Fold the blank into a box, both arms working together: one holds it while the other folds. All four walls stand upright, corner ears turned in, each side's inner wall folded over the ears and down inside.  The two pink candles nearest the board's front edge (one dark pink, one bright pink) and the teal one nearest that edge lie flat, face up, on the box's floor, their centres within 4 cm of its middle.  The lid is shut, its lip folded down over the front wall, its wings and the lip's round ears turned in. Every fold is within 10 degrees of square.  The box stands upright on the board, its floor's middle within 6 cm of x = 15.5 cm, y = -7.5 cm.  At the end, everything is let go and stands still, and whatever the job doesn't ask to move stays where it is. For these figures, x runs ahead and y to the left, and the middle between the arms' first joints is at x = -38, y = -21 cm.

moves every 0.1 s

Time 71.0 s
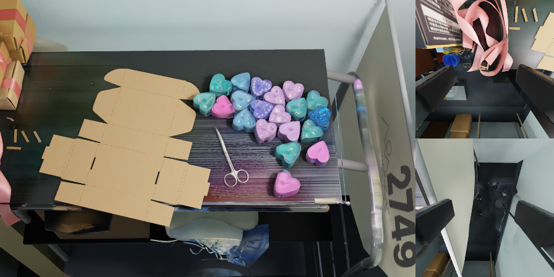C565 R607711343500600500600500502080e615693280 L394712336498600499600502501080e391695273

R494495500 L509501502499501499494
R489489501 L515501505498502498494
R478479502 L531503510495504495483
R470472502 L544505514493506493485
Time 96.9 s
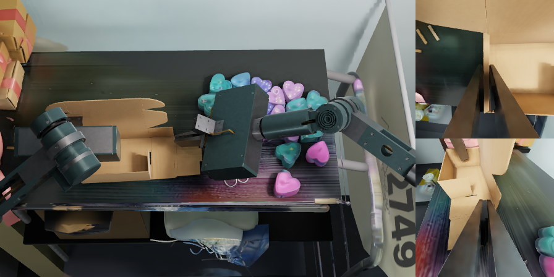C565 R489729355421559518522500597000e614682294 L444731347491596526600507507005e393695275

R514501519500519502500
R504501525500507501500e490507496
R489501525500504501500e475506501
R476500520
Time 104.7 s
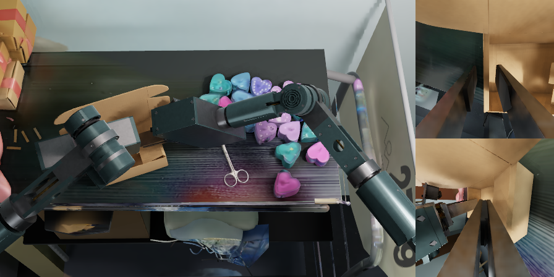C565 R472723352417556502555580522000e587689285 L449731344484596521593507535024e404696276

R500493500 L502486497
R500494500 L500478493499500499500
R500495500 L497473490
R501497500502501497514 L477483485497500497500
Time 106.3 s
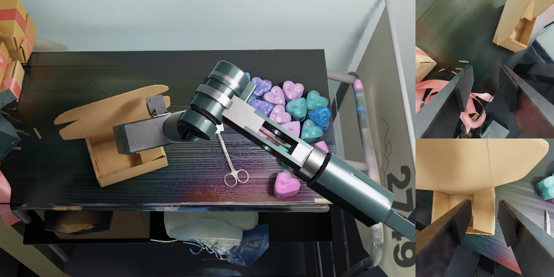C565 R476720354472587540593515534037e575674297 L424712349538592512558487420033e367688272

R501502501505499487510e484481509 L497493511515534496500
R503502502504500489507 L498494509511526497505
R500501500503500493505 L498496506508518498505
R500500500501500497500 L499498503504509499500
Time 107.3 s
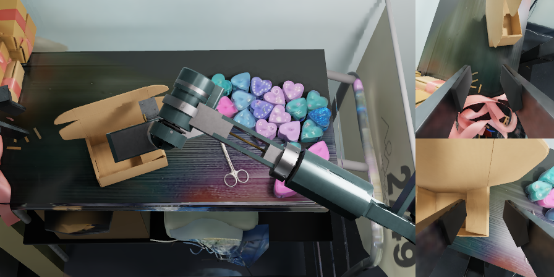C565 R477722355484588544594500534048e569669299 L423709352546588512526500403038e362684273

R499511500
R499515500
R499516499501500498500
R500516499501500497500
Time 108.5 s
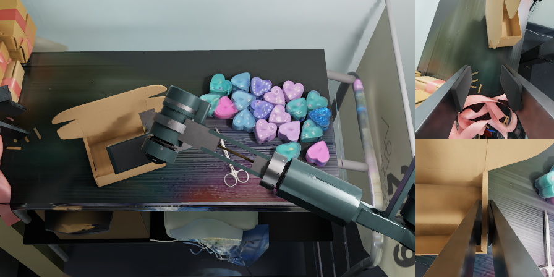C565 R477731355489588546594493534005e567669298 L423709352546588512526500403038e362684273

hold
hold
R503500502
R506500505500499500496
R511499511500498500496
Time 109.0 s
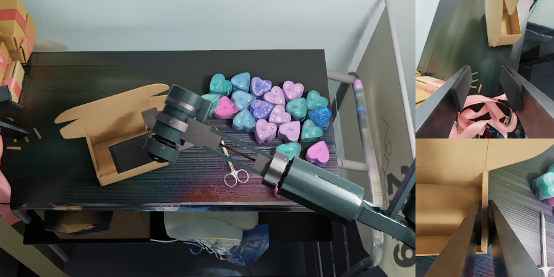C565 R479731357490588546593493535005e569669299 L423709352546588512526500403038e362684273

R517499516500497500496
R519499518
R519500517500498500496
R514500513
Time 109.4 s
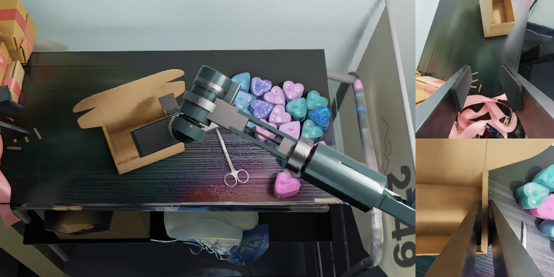C565 R486731364488588546592493538005e575669302 L423709352546588512526500403038e362684273

R510500510
R505499505e506496505
R502499501e503496504
hold
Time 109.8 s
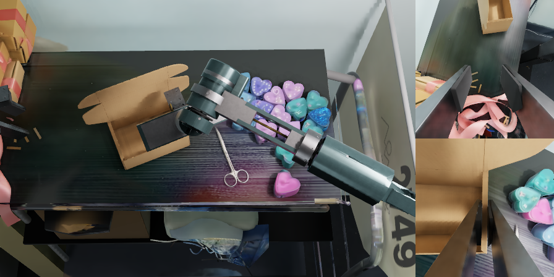C565 R487730365487588546592493539005e577668303 L423709352546588512526500403038e362684273

hold
hold
hold
R500501500500499500520
R500501500500499500520
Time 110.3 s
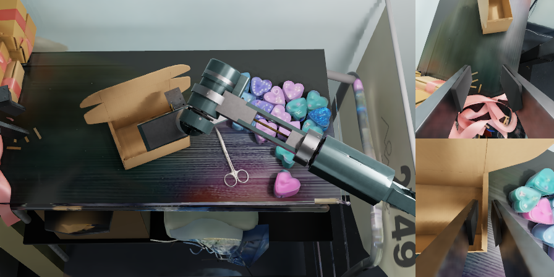C565 R488730365487588546592493539020e577668303 L423709352546588512526500403038e362684273

R500495499500500500508
R500490498
R501481496
R503474495
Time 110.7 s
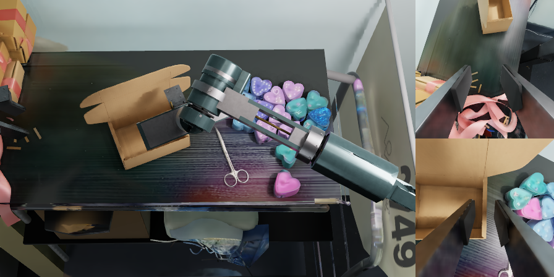C565 R488724364487588546591493540024e579667305 L423709352546588512526500403038e362684273

R514472492
R526474489
R540481484501501500500
R548486480501503501500
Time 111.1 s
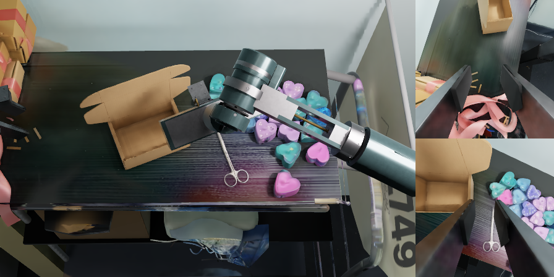C565 R501714358487588547592493538024e591668306 L423709352546588512526500403038e362684273

R550496472503507502517
R547502466504510503517
R544507461504512503520
R544508461504513504515e535524474
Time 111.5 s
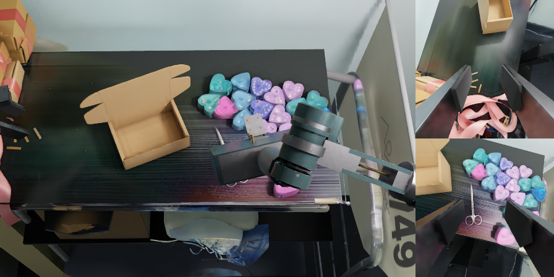C565 R521714344492584553598496522054e609674302 L423709352546588512526500403038e362684273

R540510462504511504516e532522474
R538513463503511503512
R526517478502507502507
R512521492501503501500
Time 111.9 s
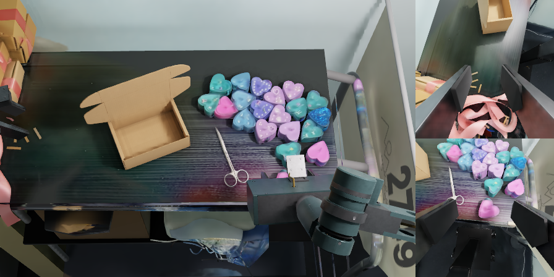C565 R534720333495581558600500508070e620680293 L423709352546588512526500403038e362684273

R506517499
R501513501e504496503
R500507501e503494505
hold
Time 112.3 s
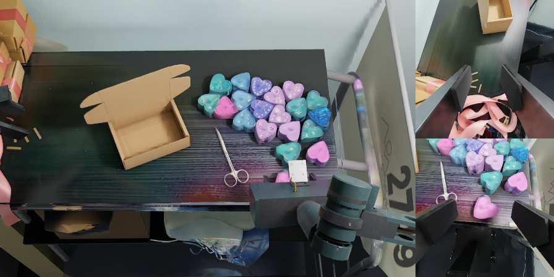C565 R535724334496581559600500507071e622680293 L423709352546588512526500403038e362684273

hold
hold
R501503502499500500495
R501506503499501500495
R501510505500502500492
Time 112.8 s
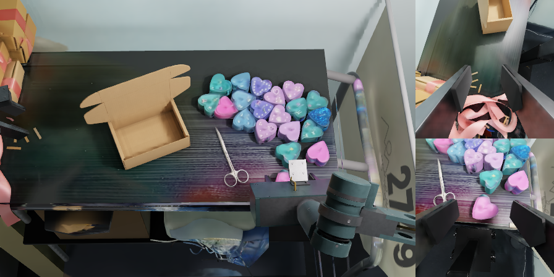C565 R535726335497581558600500506066e622680293 L423709352546588512526500403038e362684273

R500514505500501500492
R500516503500500500493e501498501
R500515503e501497502
R500511503
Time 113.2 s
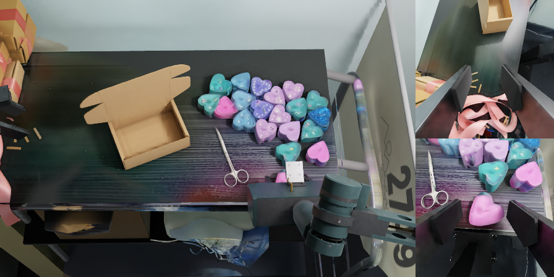C565 R535732336497581558600500505058e622680292 L423709352546588512526500403038e362684273

R500508501
R500504500500500500495
R500502500500500500495
R500501500500500500492
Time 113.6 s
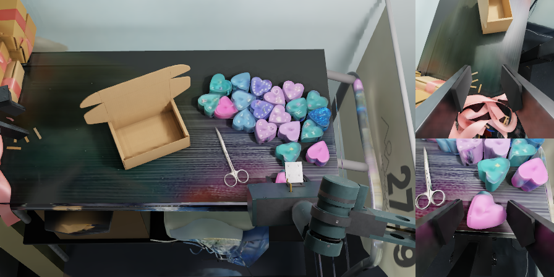C565 R535733337497581558600500505053e622681292 L423709352546588512526500403038e362684273

R500500500500500500492
R500500500500500500492
R500500500500500500492
R500500500500500500492
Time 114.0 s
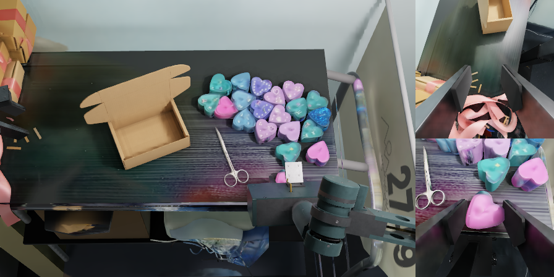C565 R535733337497581558600500505042e622681292 L423709352546588512526500403038e362684273

R500500500500500500492
R500500500500500500492
R500500500500500500492
R500500500500500500495
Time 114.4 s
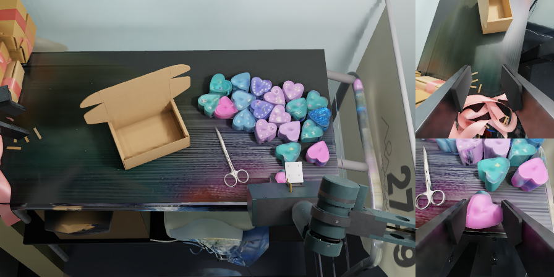C565 R535733337497581558600500505039e622681292 L423709352546588512526500403038e362684273

R500500500500500500506
R500495499
R500490499
R499482498
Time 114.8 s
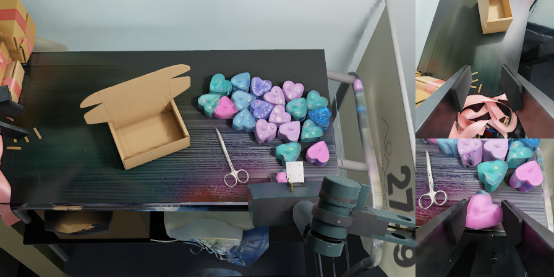C565 R535731336497581558600500505039e622680293 L423709352546588512526500403038e362684273

R499475498e497489512
R487475504500498500500e490488516
R476476510500495501500
R461479516500492502500
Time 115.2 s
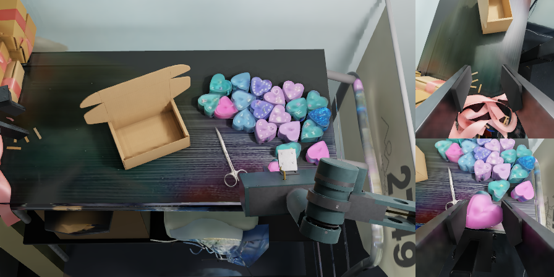C565 R529721338494582557600501509039e617676298 L423709352546588512526500403038e362684273

R452483521500491501500
R446484521500490502500
R447485521500490502500
R446490522500492501500
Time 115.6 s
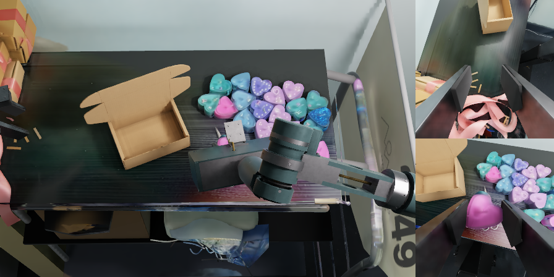C565 R506716347484582556597503523039e601672303 L423709352546588512526500403038e362684273

R444494521500493501500
R444499519500493501500e454498498
R444501520500494501500e453498495
R445503517499494502500
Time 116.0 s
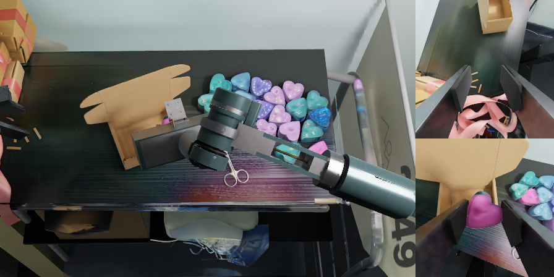C565 R483716355478582553594504533039e582670303 L423709352546588512526500403038e362684273

R447502517500494501500
R462507513500496500500
R477512508
R488510503
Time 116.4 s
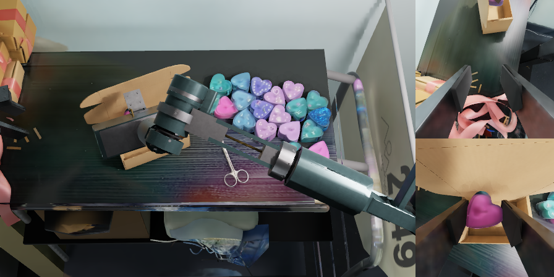C565 R468719360475581552593505537039e570667301 L423709352546588512526500403038e362684273

R497508500
R500504499
hold
hold
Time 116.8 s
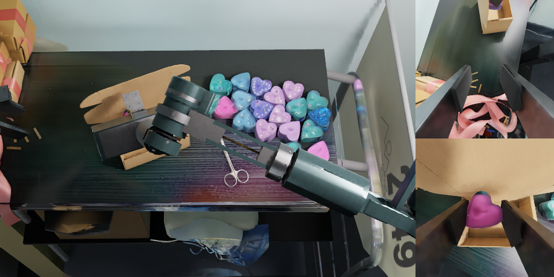C565 R468720360475581552593505537039e569667301 L423709352546588512526500403038e362684273

hold
R500505500
R501510500
R500512503
R498512506
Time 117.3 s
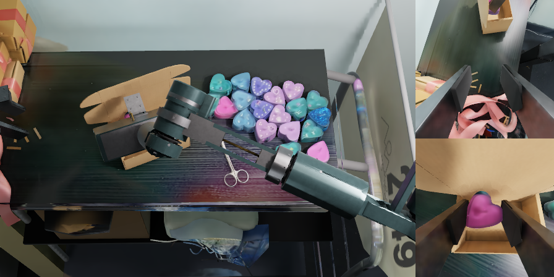C565 R468724361475581552593505537039e569668300 L423709352546588512526500403038e362684273

R499512503
R500511500
R497510499
R493511497
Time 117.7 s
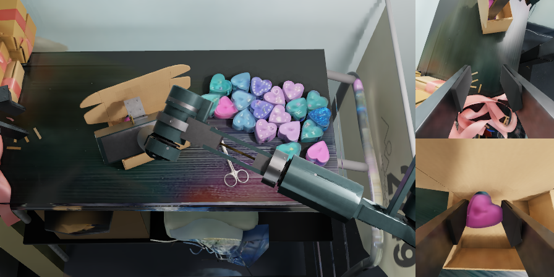C565 R467729361475581552593505538039e568668299 L423709352546588512526500403038e362684273

R495510497
R498509499
R500506500
R500504499
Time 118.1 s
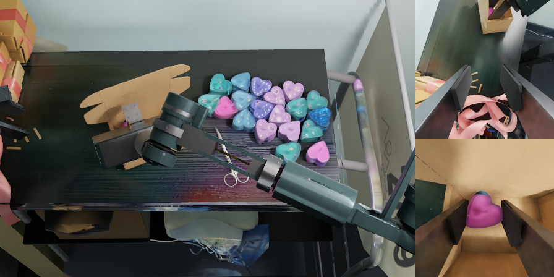C565 R466732361475581552592504538039e566669298 L423709352546588512526500403038e362684273

R501501500500499501514
R502500501500499500509
R502500501
hold
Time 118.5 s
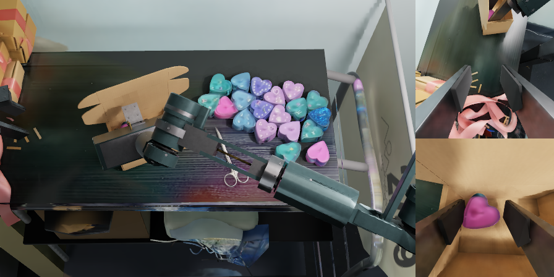C565 R466732361474581552592505538049e567669298 L423709352546588512526500403038e362684273

hold
hold
R500496500
R500493500
R500484500
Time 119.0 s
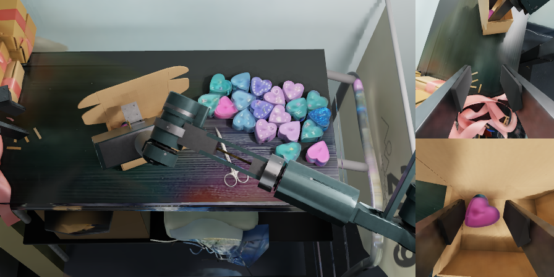C565 R466730360474581552592505539049e567669298 L423709352546588512526500403038e362684273

R501476501
R504470501
R509468499
R528474496
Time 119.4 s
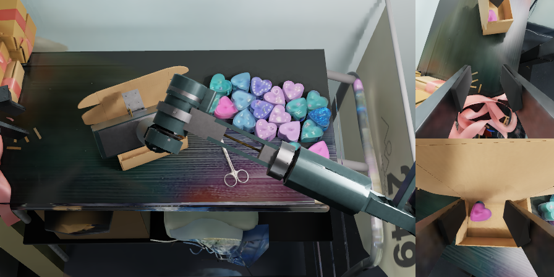C565 R469718360474581552592505539049e572667302 L423709352546588512526500403038e362684273

R545481493
R558487491
R563489489500502500500
R562495490501511500500
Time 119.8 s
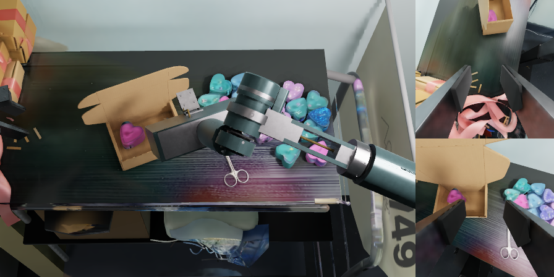C565 R494712356476581553594505535049e592671304 L423709352546588512526500403038e362684273

R556499491501519499500e525517488
R548504489501529498507e499520484
R542507488501537499507
R539508488501538498508
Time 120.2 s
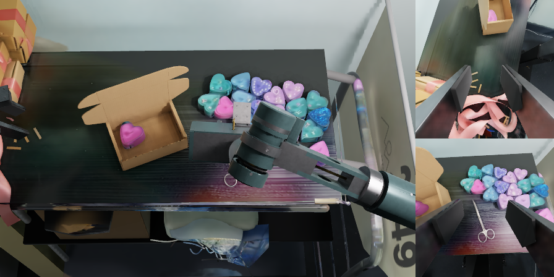C565 R515714353506580559599502488057e593677299 L423709352546588512526500403038e362684273

R538508487501538498506
R536508487501536499507
R535509489501535499505
R526515494500524499500
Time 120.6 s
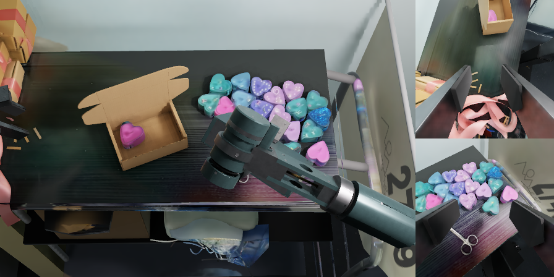C565 R531718348537579550580500440066e586680295 L423709352546588512526500403038e362684273

R517520498500514499500
R510518501500507499500
R505514502
R502507501
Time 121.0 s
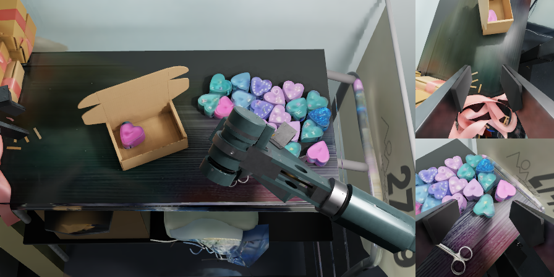C565 R535724348542578546574500433066e585682293 L423709352546588512526500403038e362684273

hold
hold
hold
R501502502500501501495
R503505504500502501495
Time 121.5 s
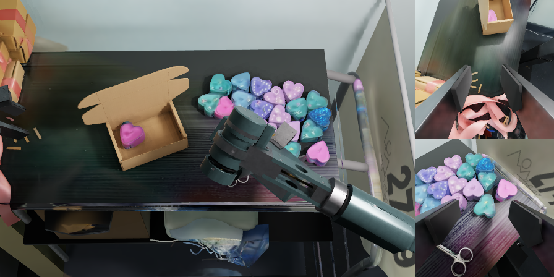C565 R535725349542579546574500432063e585682293 L423709352546588512526500403038e362684273

R504510506500502500492
R504514506500502499492
R504515504500501500494
R503515502
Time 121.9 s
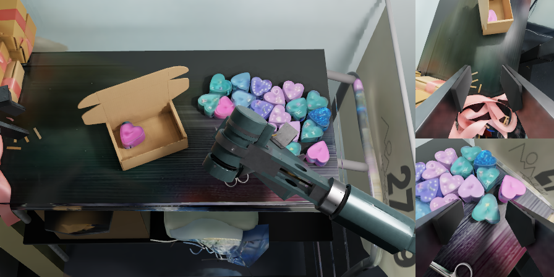C565 R536730351542579545572500431055e585683292 L423709352546588512526500403038e362684273

R503512501
R502509501
R501504501500501500495
R500501500500501500495
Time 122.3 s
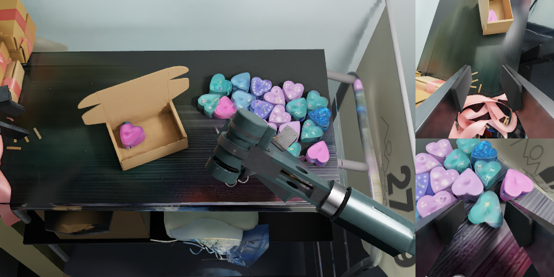C565 R537733352543579545572500431051e586684291 L423709352546588512526500403038e362684273

R499500500500500500492
R500500500500500500492
R500500500500500500492
R500500500500500500492
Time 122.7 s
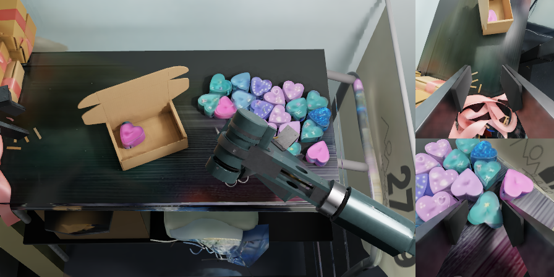C565 R537733352543579544572500430040e586684291 L423709352546588512526500403038e362684273

R500500500500500500492
R500500500500500500492
R500500500500500500492
R500500500500500500495
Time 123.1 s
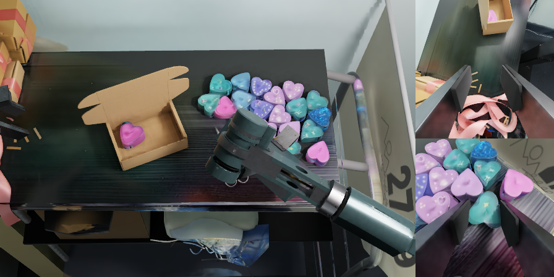C565 R537733352543579544572500430036e586684291 L423709352546588512526500403038e362684273

R500500500500500500495
R500495500500500500506
R499490499
R497481499500499500500
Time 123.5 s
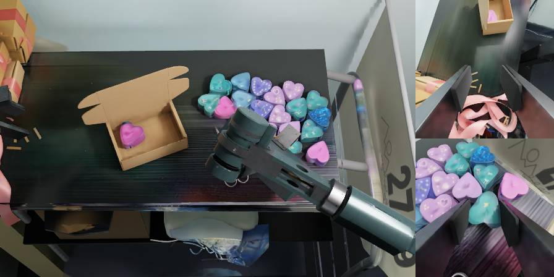C565 R537731351543579544571500430036e586683292 L423709352546588512526500403038e362684273

R496474499
R484474503500489500500
R473477507500480500500
R463480509501472500500
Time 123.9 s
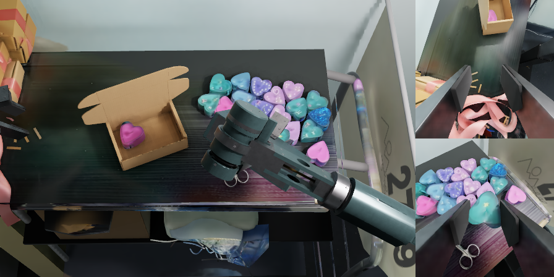C565 R531722352536579550581500442036e585680295 L423709352546588512526500403038e362684273

R454483512501466499500
R451486512500465499500
R450487512500466500500
R446493513501470500500
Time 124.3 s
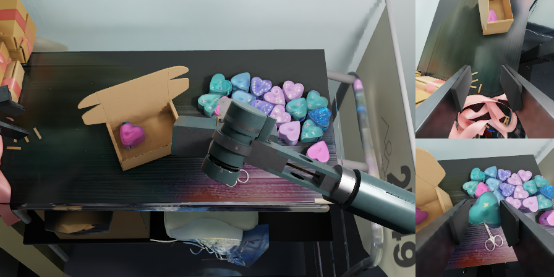C565 R506715357503579562600500496036e586675300 L423709352546588512526500403038e362684273

R443499513501474499500
R441502512500476499500
R442503512500477500500
R456507508500483500500
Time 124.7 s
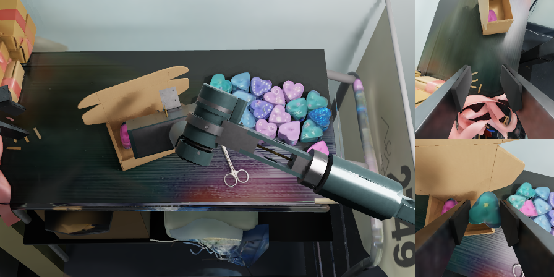C565 R482717362481578559595499531036e579671302 L423709352546588512526500403038e362684273

R472511505500489500500e486499496
R487511502500494500500
R497509500
R500505500
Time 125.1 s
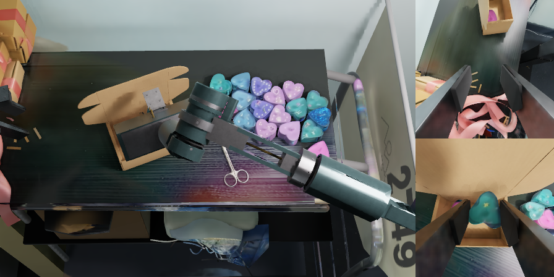C565 R477720363477579557592499539036e576671301 L423709352546588512526500403038e362684273

hold
hold
hold
R498504501
R496508502
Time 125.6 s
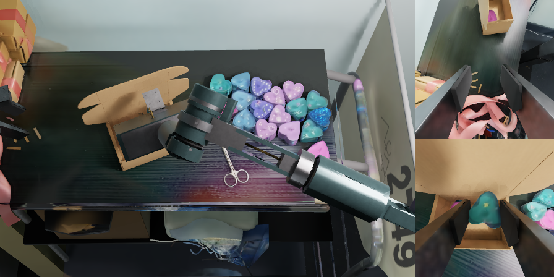C565 R476722363477578558592499539036e576671300 L423709352546588512526500403038e362684273

R496509504
R497509505
R499508503
R500506501
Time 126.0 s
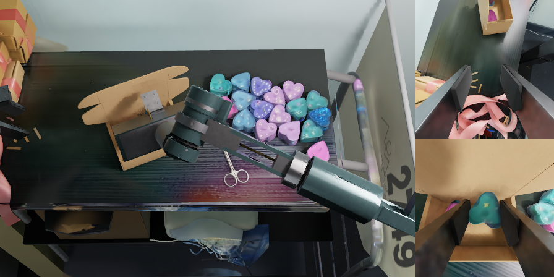C565 R475725365477579557592499538036e575671300 L423709352546588512526500403038e362684273

R503504501
R506502502
R505503502
R502504501
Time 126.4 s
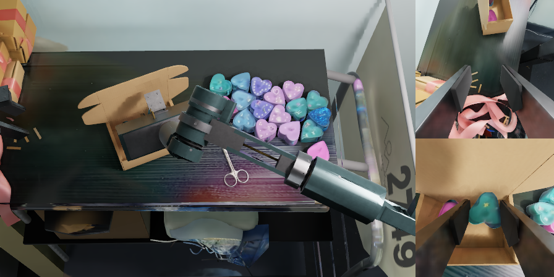C565 R476726365477578558592499538036e575672300 L423709352546588512526500403038e362684273

R500507500
R500510500
R500512500
R500511500
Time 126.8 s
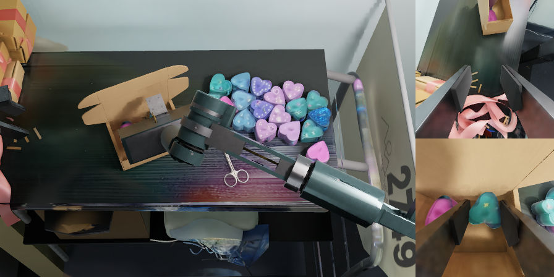C565 R477731366477578558592499539036e575673299 L423709352546588512526500403038e362684273

R500507500
R500505499
R499502499500500500514
R498500499500500500509e498495503
